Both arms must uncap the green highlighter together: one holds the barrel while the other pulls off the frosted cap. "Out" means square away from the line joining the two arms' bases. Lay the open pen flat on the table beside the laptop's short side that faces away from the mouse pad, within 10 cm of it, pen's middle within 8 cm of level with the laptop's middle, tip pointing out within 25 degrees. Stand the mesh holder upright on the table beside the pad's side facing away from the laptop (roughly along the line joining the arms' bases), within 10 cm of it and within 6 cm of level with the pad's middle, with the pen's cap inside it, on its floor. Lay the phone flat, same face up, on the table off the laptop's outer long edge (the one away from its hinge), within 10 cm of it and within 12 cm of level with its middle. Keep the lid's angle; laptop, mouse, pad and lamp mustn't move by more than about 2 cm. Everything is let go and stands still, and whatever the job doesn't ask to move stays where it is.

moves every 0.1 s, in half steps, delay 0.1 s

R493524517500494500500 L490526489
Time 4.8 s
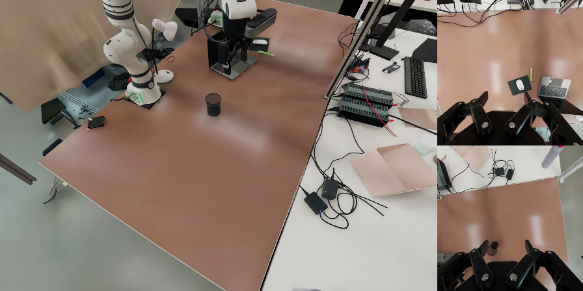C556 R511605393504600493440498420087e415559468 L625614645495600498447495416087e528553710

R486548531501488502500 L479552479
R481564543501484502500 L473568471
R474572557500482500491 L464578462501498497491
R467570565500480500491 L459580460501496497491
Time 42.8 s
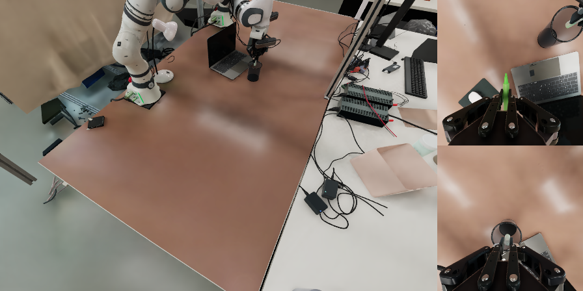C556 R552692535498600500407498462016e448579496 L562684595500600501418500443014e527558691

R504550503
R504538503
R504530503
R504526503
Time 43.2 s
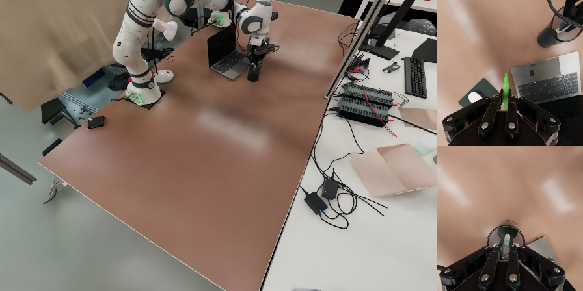C556 R553699535498600500407498462016e451583496 L562684595500600501418500443014e527558691

R501526502
R502522504
R502524504
R502524504
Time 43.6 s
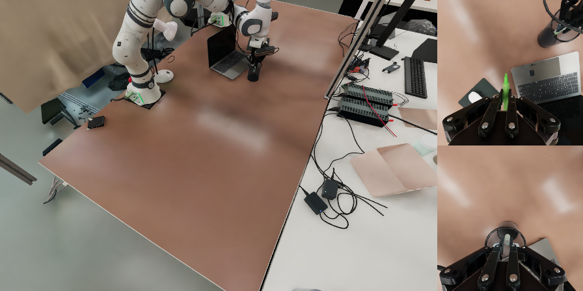C556 R553702535498600500408498462016e452584496 L562684595500600501418500443014e527558691

R502522504
R502518504
R504512503
R503510501
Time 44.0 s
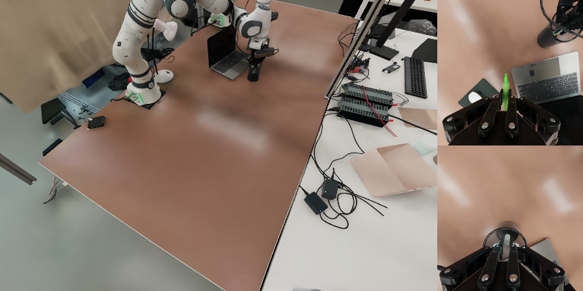C556 R552704535498600500408498462016e452585496 L562684595500600501418500443014e527558691

R503508501
R501506502
R498504501
hold
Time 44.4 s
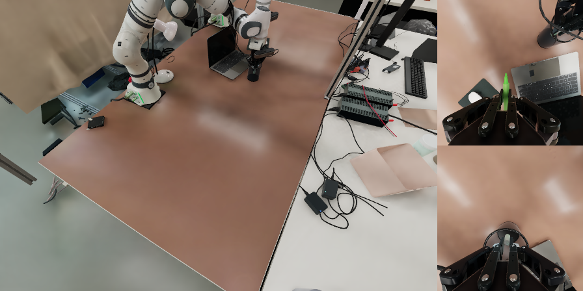C556 R553705535500600500408500462016e452585497 L562684595500600501418500443014e527558691

hold
hold
R499496498
R497496499
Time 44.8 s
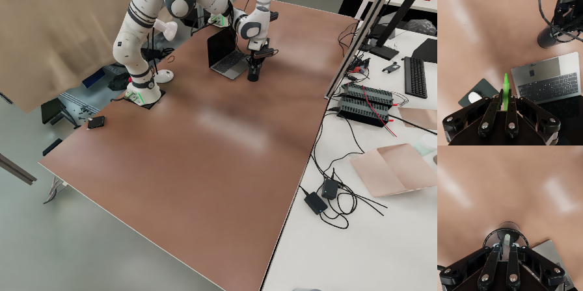C556 R553705535500600500407500463016e452585497 L562684595500600501418500443014e527558691

R497496499
R497496499
R497496499
R497496499
R497496499
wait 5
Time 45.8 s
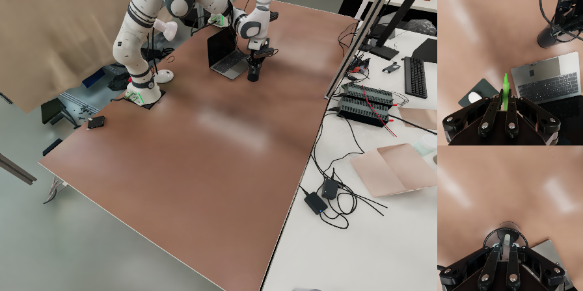C556 R553705535500600500407500463016e452584497 L562684595500600501418500443014e527558691

hold
hold
R502500499500500500514
hold
R502500499500500500511
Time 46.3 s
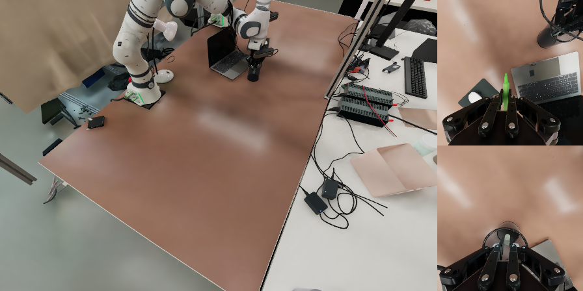C556 R553705535500600500407500463020e452584497 L562684595500600501418500443014e527558691

R502500499
R502470499
R502440499
R500414500
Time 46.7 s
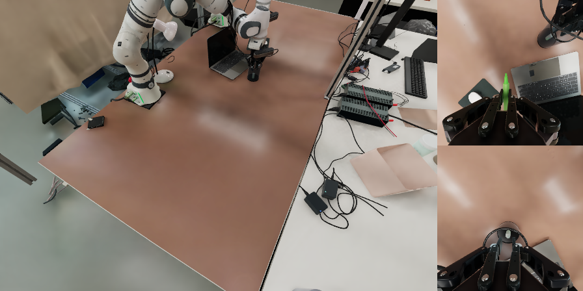C556 R553704535501600500407501463027e451583497 L562684595500600501418500443014e527558691

R490398494 L483502488
R482394491502502504500 L466506474498498501490
R479414493503504505500 L459506471500496500490
R459444475505510506500 L451508463500492500490
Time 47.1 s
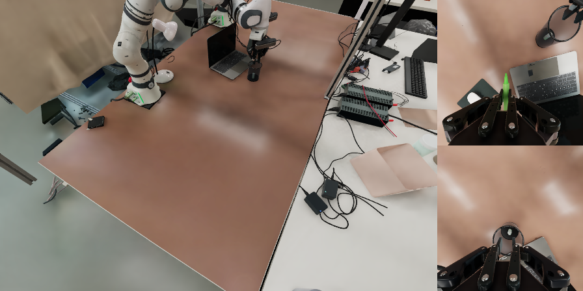C556 R554689533503600497407502463027e447578496 L560684594499600500417500444014e527558690

R441470460506514508500 L450508460499490498490
R435488452508516507500 L454508460499490498490
R428496443507518505500 L454508460501490497490
R428496442508520503500 L454508460501490497490
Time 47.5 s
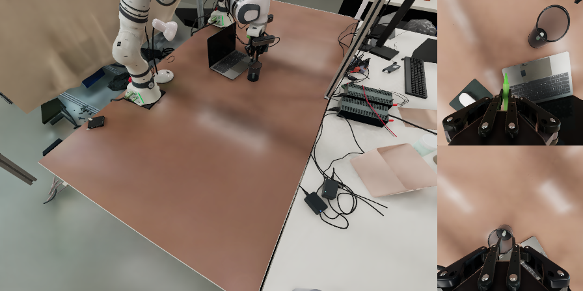C556 R548684526501600497405500469027e441572494 L554685589499600500418499443014e526559688

R425496441507520501500 L454506460502488499490
R423496437507520501500 L451506459502488499490
R424494434506522499500 L452508461502488499490
R425494436506522499500 L452508461502490499490
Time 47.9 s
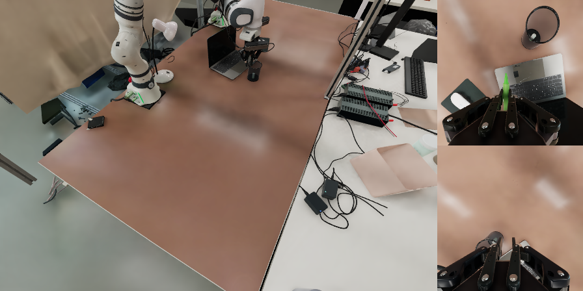C556 R539684516500600497403499478027e433566491 L547686584499600499419499441014e526560685

R427492435506522499500 L452508461502490499490
R428492437506522499500 L452508461502490499490
R430492438506522499500 L453508463503488496490
R432492437505522497500 L452508461503488496490
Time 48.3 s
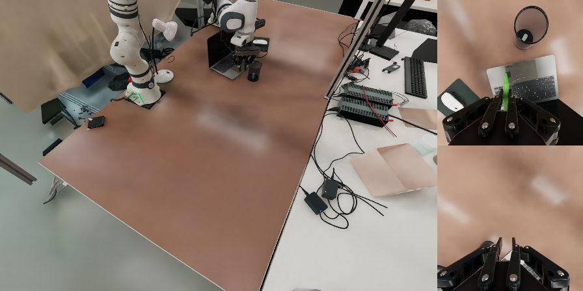C556 R529684504499600497401499488027e425560489 L540688578499600499420498439014e526562681

R432492437505522497500 L452508461504488498490
R435492438505522497500 L452508461504490498490
R435492438505522497500 L455510462504490498490
R435490438505522497500 L455510462504490498490
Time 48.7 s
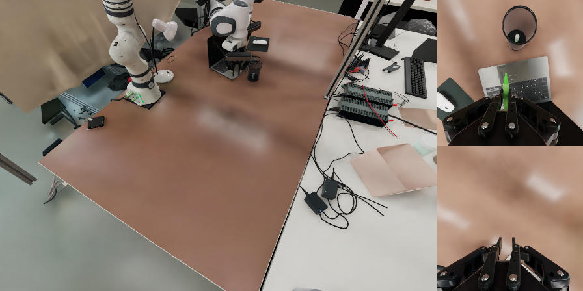C556 R519684493499600497400499499027e416556488 L534689573500600498422498437014e525564677

R437490439505522497500 L455510462504488498490
R437490439507522497500 L455510462504488498490
R439490438506520495500 L455510462504490498490
R439490438505520496500 L457510461505490497490
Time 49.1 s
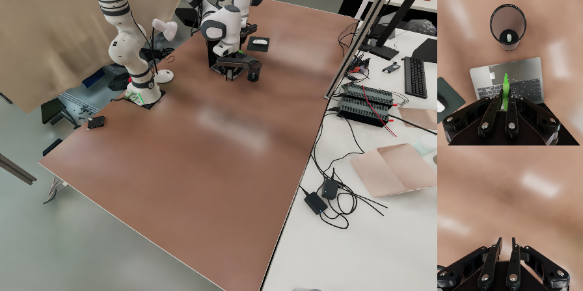C556 R509684482498600498400498510027e409554487 L527691567499600498424498436014e524567673

R438490436505520496500 L456512459505490497490
R440488436505520496500 L458512458505488497490
R443488436506520495500 L457514456504488498490
R443488436506520495500 L460514457503488496490
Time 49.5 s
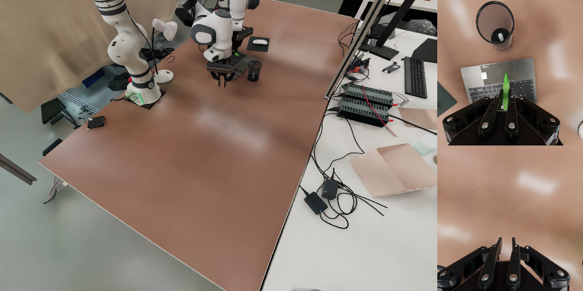C556 R499684471498600498402498520027e401552487 L521692562499600498425498434014e523570668

R443488436505518496500 L461514456503490496490
R445488436505516496500 L462514458505490496490
R445488436504516494500 L463514456505490496490
R446486433504516494500 L465516455505488496490
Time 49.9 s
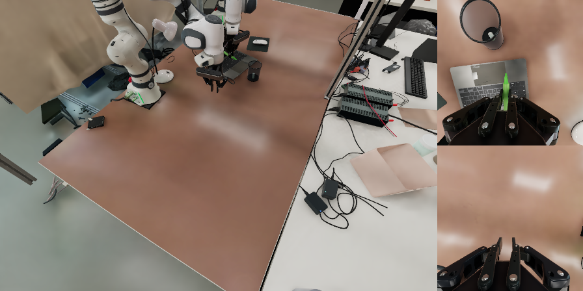C556 R489685460497600498405498531027e395551486 L515695556499600498427498432014e522575664

R445486431504516494500 L466516452503488496490
R446486428504516494500 L466518452503490496490
R445486427502516495500 L466518452504490494490
R446488428502516495500 L467518454504490494490
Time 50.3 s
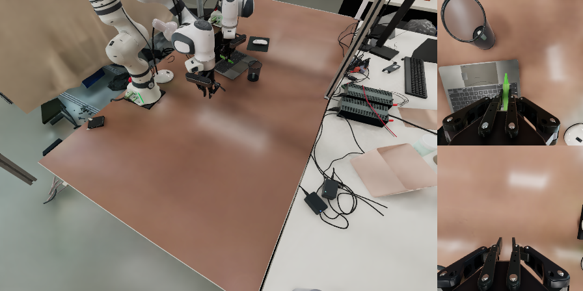C556 R479684449498600500409498541027e389551487 L510697549498600498428497430014e521580659

R445488427500516496500 L466516452504490494490
R446488424500514496500 L463516451502490495490
R445486422498514496500 L465516450502488495490
R444486420498514496500 L465516450504488494490
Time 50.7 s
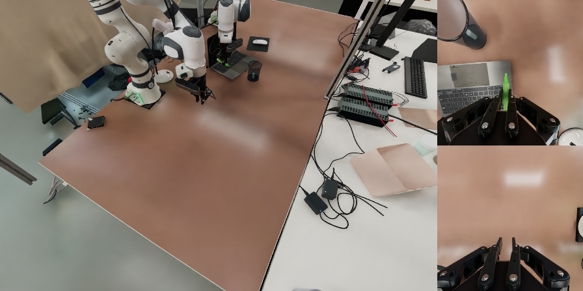C556 R470684439498600501414498551027e385551487 L505700543499600498430498429014e518586654

R441486419498514496500 L465518450504490494490
R440488422498514496500 L463516451504490494490
R437488424498514496500 L466522452502490495490
R436490427498514496500 L467526454502490495490
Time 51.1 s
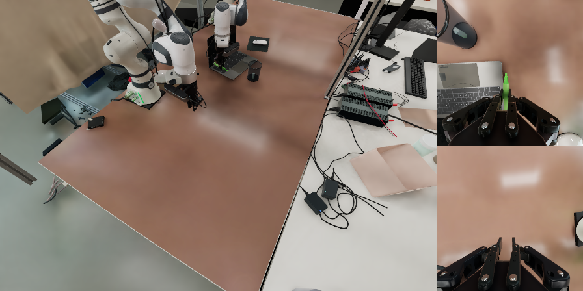C556 R461684428498600501420498560027e383551487 L500702537499600499432498427014e516593649

R436490431498514496500 L468528457502490495490
R432492433498514496500 L477542467502492495490
R429494434496514497500 L484556476502492495490
R428494437496514497500 L488564484502494495490
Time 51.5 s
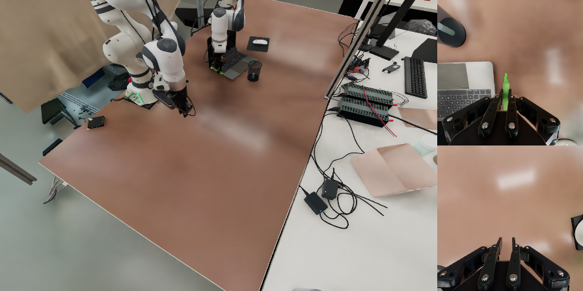C556 R450685418498600502426498567027e381551486 L496707532499600499433498426014e513601645

R425496441496514497500 L492556488501494493490
R422498444496514495500 L492540488499494494490
R421498447496514495500 L492526488499494494490
R418498449496514497500 L492516488497496495490
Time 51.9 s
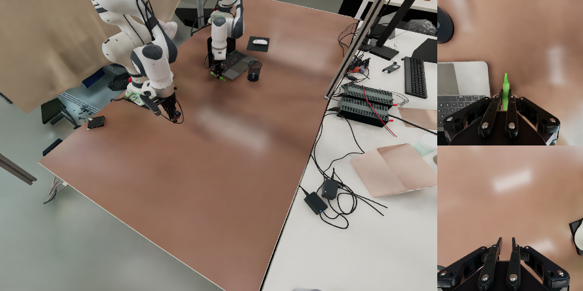C556 R438687411498600501433498575027e380551486 L496717532499600500434499425014e513608643

R417498451498516496500 L493512490497496495490
R422498453498514496500 L491510491497496495490
R442496462496508497500 L492508493499496494490
R450496464496506497500 L492504493499496494490
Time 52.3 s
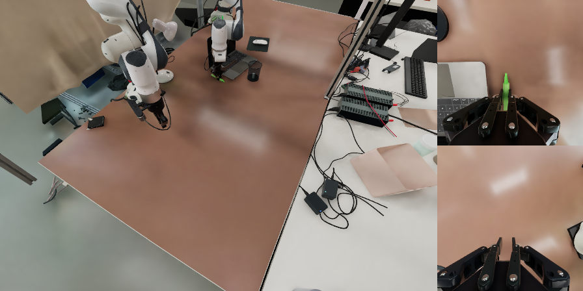C556 R426688405499600502441498581027e378551486 L496719531499600500434499425014e512609642

R458496469496506497500 L492500493499496494490
R460496468496504497500 L492498493499496494490
R461496470497504499500 L492498493499496494490
R466496472 L493498495499496494490
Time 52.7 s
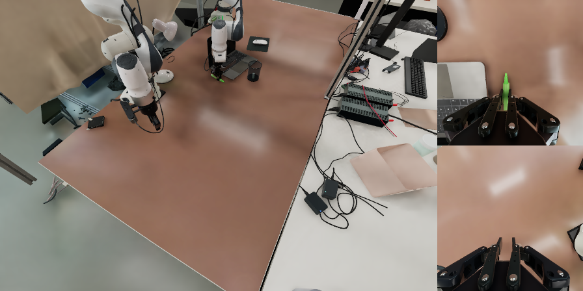C556 R420689402500600502446498584027e377551487 L496720531499600500434499425014e512610642

R472496474496500500500 L491498495500496496490
R474498475 L495498498
R476498474496500500500
R474498475 L504500503
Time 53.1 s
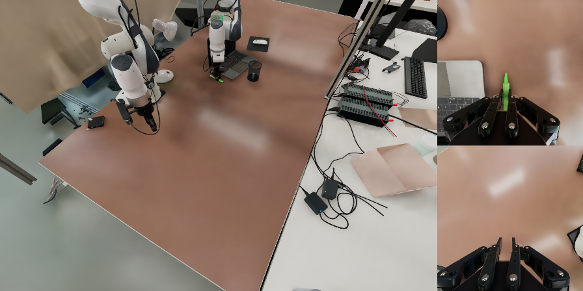C556 R416689401500600501448499585027e377551487 L495719530501600499435500424014e510611642

R476498474497500499500 L505500502
R482498476 L504500503
R485498478
R490496480
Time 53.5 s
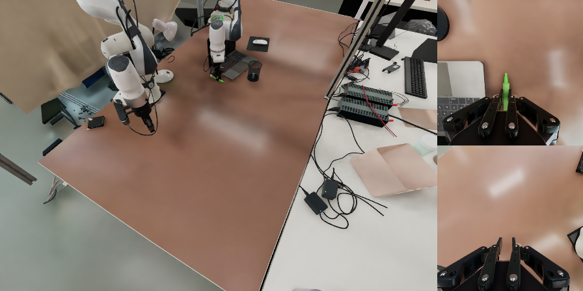C556 R414689400500600501449499586027e377551487 L495719530502600499435501424014e510611642

R493496481
R493496481
R493496481
R494498483
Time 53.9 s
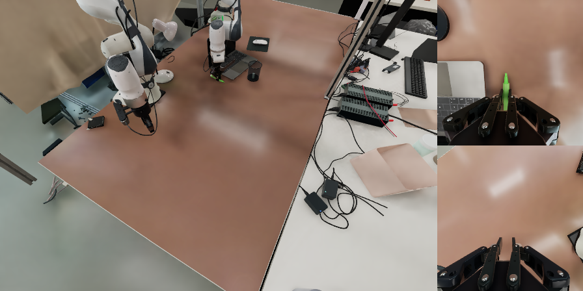C556 R414689400500600501449500586027e377551487 L495719530502600500435501424014e510611642

R495498485
R497498488
R500500491
R500502496
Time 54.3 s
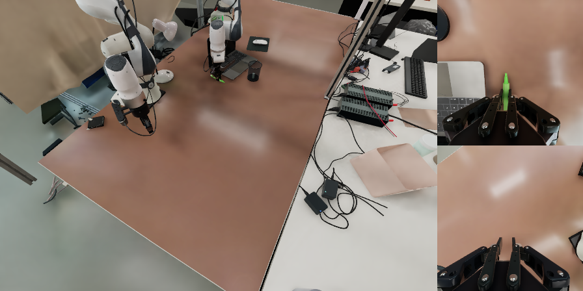C556 R413689398501600499448501585027e377551487 L495719530502600500435501424014e510611642

R499504498
R500504500 L496500502
hold
hold
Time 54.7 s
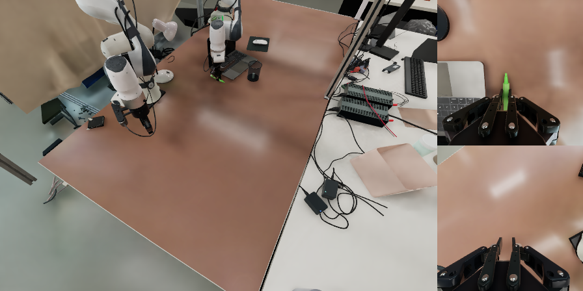C556 R413689398500600500448500585027e377551486 L495719530501600500435500424014e510611642

hold
R504498503
R504498503
R504498503
R504498503
R504498503
R504498503
R504498503
R504498503
R504498503
R475502503500502500511 L500502500
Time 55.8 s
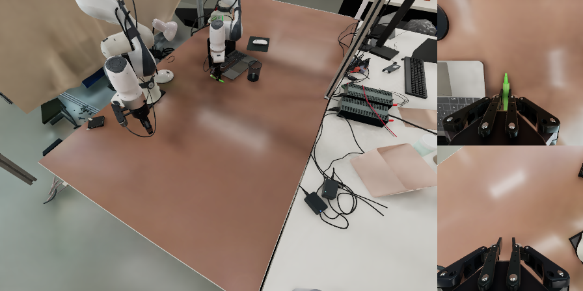C556 R413689397500600500448500585027e378551486 L495719530501600500435500424014e510611642

R444506503500506500511 L500506500
R424510503500506500510 L500508500
R402512505500508500511 L500510500
R393514507500508500511 L500510500
